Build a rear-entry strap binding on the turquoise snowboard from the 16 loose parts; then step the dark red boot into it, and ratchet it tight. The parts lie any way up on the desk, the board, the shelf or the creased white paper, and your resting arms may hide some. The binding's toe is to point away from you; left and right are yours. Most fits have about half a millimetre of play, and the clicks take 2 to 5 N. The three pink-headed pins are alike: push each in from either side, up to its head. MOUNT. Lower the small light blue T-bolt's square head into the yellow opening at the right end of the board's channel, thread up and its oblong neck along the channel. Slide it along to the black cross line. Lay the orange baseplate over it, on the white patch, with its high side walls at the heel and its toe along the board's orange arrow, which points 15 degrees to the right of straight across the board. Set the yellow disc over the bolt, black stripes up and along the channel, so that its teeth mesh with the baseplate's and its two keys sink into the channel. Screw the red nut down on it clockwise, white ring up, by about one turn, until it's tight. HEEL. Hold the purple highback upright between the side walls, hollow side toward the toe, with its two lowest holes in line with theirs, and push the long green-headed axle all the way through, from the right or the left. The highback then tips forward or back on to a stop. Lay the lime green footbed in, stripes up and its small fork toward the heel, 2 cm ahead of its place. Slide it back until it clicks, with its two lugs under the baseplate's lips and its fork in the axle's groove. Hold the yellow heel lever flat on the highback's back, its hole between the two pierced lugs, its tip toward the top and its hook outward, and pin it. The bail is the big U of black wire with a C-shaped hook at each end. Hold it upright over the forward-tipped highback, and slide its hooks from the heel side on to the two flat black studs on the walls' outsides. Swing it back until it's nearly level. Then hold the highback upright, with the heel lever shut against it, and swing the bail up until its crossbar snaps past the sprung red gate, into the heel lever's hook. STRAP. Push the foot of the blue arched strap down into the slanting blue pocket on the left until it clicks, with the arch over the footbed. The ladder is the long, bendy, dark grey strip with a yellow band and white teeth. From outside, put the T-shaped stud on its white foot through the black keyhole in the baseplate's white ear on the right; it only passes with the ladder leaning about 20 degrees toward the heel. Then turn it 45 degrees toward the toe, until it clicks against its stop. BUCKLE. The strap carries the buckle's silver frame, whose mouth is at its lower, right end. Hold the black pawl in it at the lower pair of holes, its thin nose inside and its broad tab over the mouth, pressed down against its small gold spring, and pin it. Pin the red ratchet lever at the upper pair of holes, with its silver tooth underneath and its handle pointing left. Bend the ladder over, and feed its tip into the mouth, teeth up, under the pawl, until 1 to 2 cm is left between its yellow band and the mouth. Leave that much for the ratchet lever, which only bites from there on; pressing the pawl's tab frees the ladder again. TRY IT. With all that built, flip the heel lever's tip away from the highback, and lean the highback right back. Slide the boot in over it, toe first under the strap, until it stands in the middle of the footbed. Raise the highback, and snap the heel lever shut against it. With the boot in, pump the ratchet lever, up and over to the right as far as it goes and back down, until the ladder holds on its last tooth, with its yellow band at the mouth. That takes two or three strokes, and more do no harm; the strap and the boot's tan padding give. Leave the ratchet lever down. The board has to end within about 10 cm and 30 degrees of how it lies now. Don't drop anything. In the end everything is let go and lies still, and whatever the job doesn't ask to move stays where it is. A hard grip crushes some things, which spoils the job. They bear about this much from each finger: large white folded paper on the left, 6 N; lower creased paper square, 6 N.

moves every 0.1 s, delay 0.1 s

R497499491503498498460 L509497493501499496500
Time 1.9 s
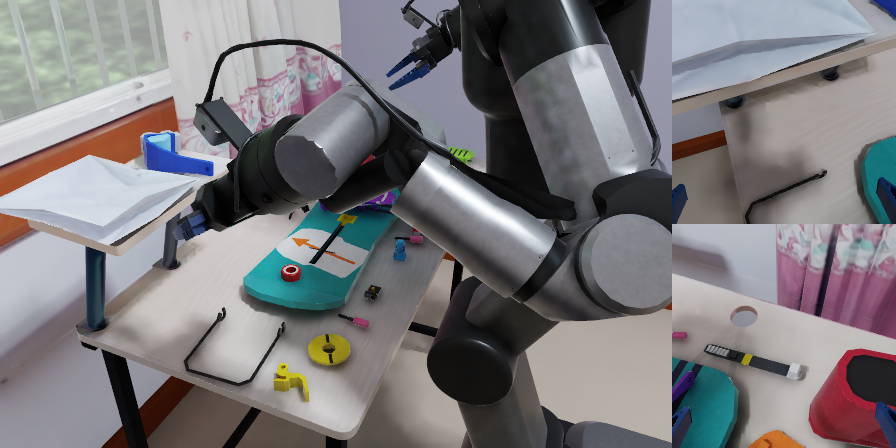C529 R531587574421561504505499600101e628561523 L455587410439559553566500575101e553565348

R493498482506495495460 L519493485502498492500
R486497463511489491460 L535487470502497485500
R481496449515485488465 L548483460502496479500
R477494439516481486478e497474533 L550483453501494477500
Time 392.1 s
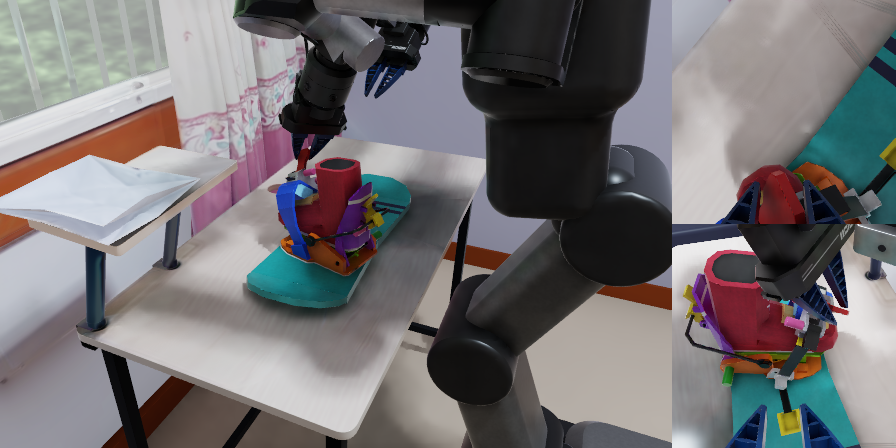C529 R516580524455562435419502558018e604502559 L481605503472588538592512538023e479514422

L487496487512462483500
L487499484513460483500
L488503482513459483500e494526469
L490507481513459482500e497530469
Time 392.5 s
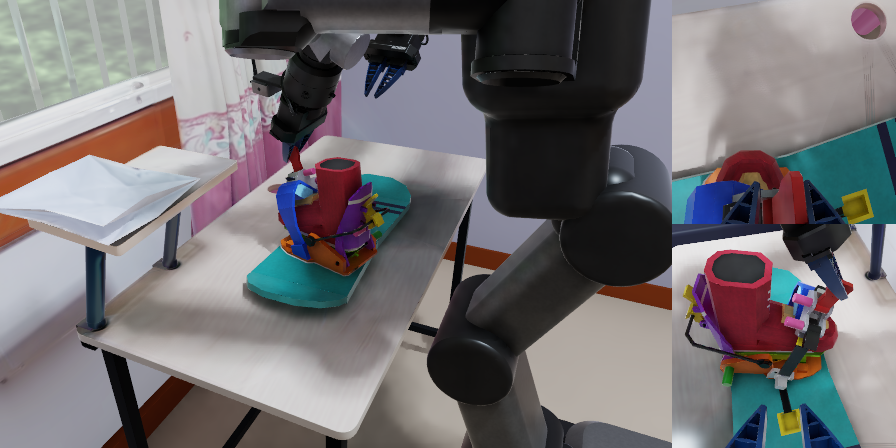C529 R516580524455562435419502558018e604502559 L476603499473588538560484579023e476518413

L494510484512464484500
L496510486510469487500
L499501495501495497500
L498493503493521508500
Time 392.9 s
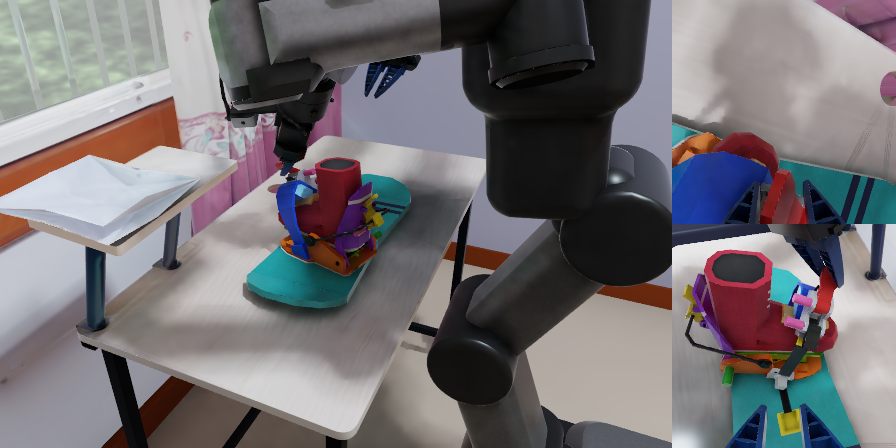C529 R516580524455562435419502558018e604502559 L474606492473589538506462592023e475528404

L500489512491530514500
L505492514490533515500
L511495516490535515500
L510498515489534515500
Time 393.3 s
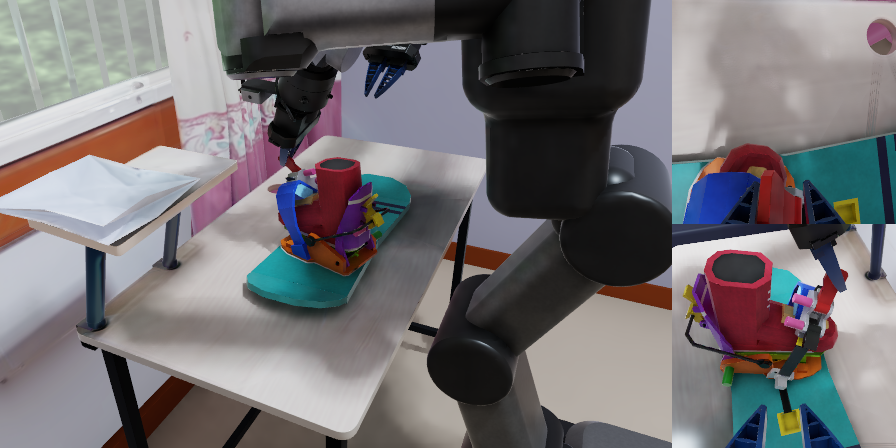C529 R516580524455562435419502558018e604502559 L475603497473588538552480583023e476522409

L513502515488535515500e506495524
L514504516489536516500e507498523
L515507513489535515500
L514508511489535515500
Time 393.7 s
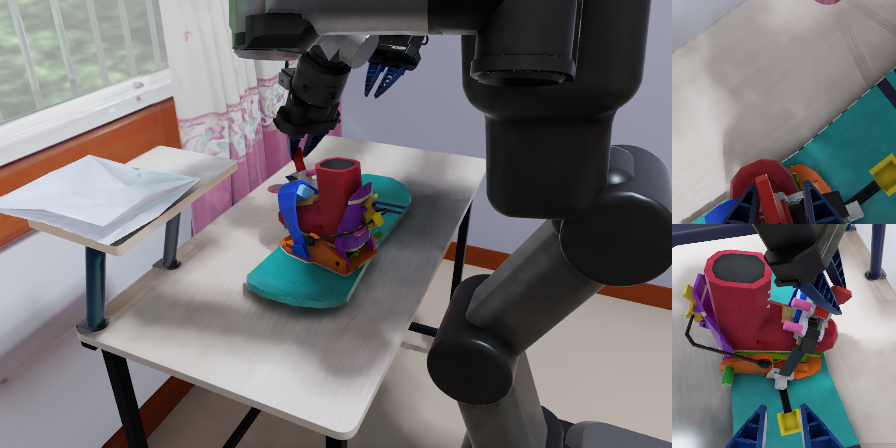C529 R516580524455562435419502558018e604502559 L481604503473588538589508545023e478519419

L512510509489536516500
L512512507488538516500
L504505502495514506500
L496497497503490496500
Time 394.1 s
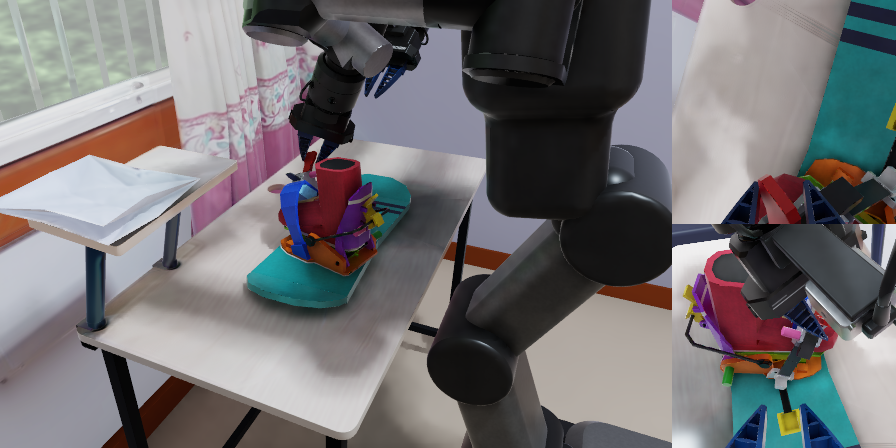C529 R516580524455562435419502558018e604502559 L486608506473588538595531495023e481517426

L489491493509474489500e492510481
L486488491512463484500e490514476
L486490490512462483500
L488492489512464484500
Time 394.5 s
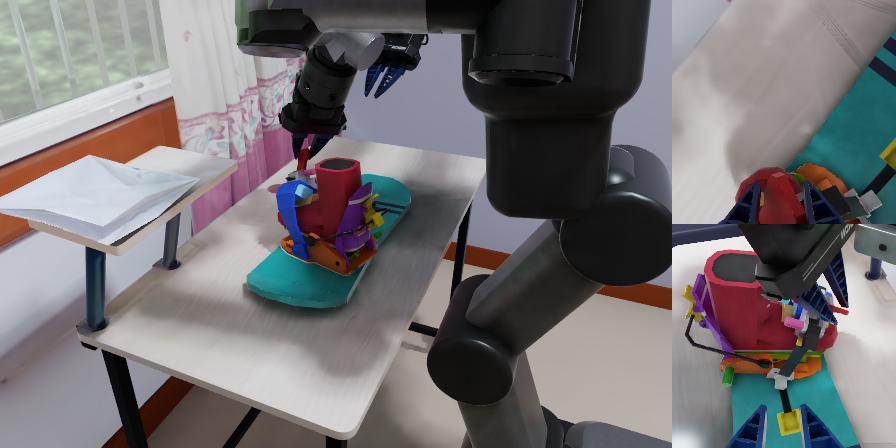C529 R516580524455562435419502558018e604502559 L481605503473588538592512538023e479520420

L487496486512462484500
L486499484513460483500
L488504482513459482500
L490507481513459482500
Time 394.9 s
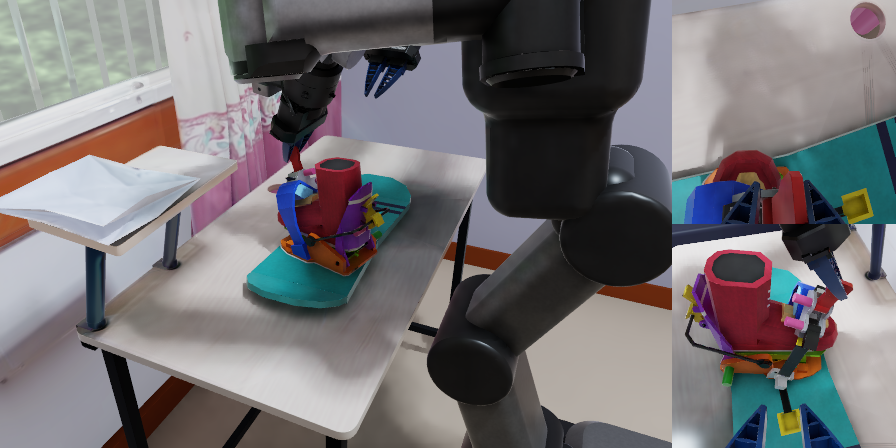C529 R516580524455562435419502558018e604502559 L476603498473588538553480583023e476526410

L493509484511464485500e503529476
L496510487510469487500e505529480
L501501494504489494510
L502492498497508503510
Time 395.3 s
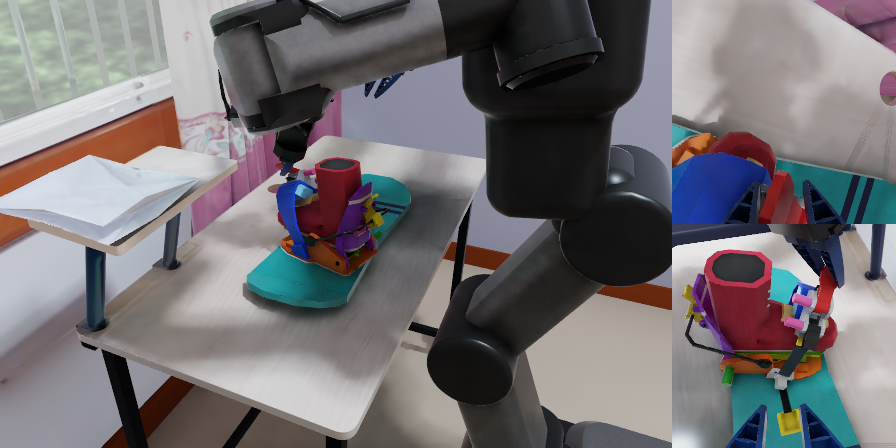C529 R516580524455562435419502558018e604502559 L474607492473588538504461592025e477534401

L504479496498507504506
L507473489
L506472489
L505475491
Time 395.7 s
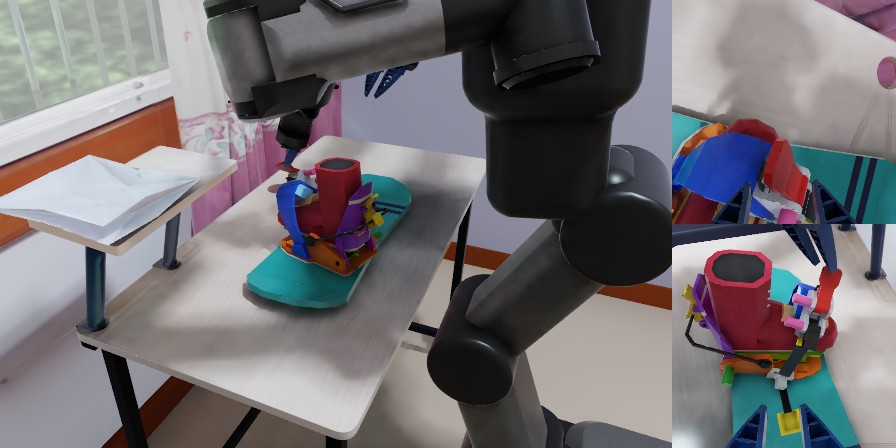C529 R516580524455562435419502558018e604502559 L476599489473589538511464593032e476530400

L503486495
L500495499
hold
hold
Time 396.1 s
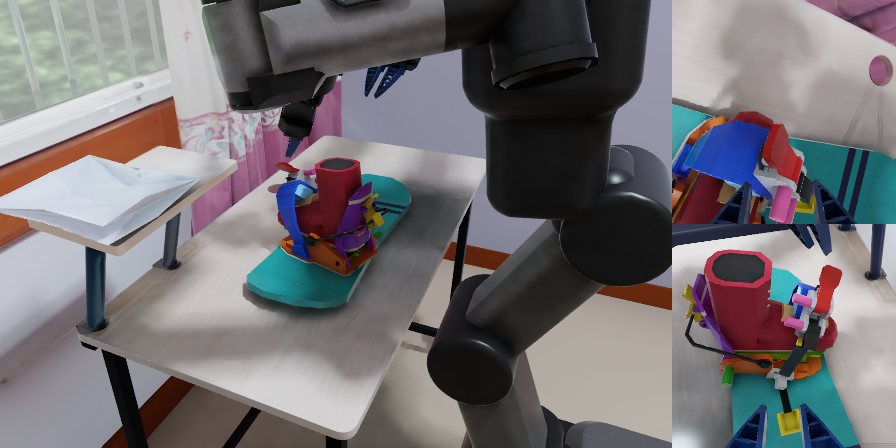C529 R516580524455562435419502558018e604502559 L477594488473588538511464593032e475528398

hold
hold
hold
hold
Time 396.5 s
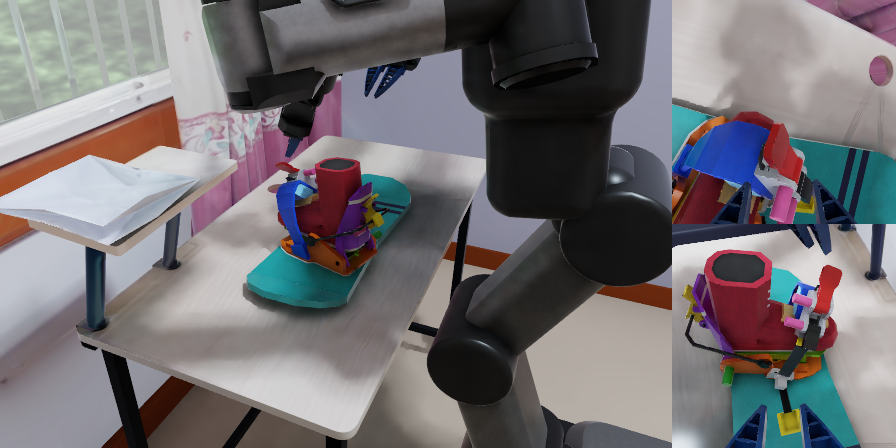C529 R516580524455562435419502558018e604502559 L477594488473588538511464593032e475528398

hold
hold
hold
hold
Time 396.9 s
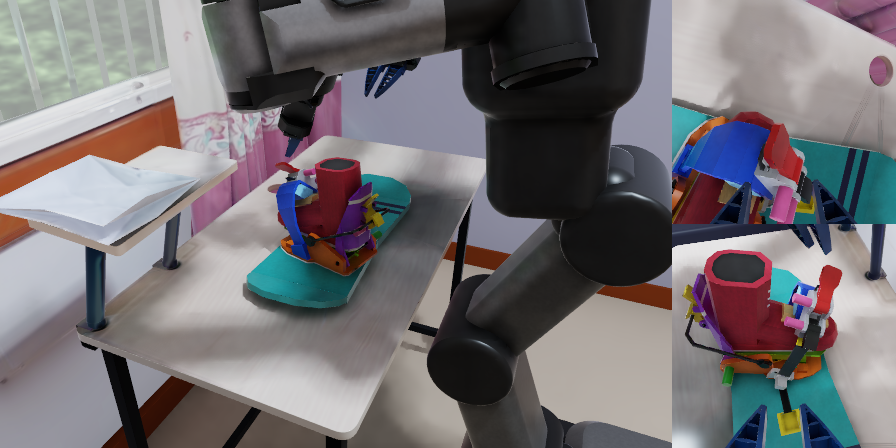C529 R516580524455562435419502558018e604502559 L477594488473588538511464593032e475528398

hold
hold
hold
hold
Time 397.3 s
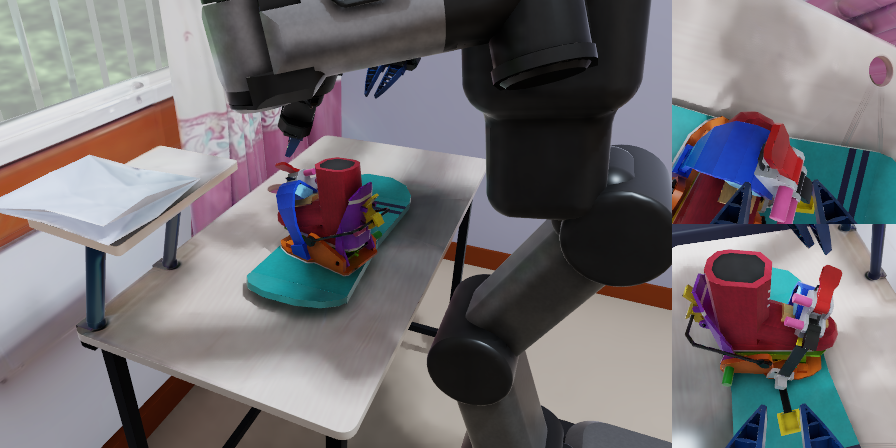C529 R516580524455562435419502558018e604502559 L477594488473588538511464593032e475528398

done
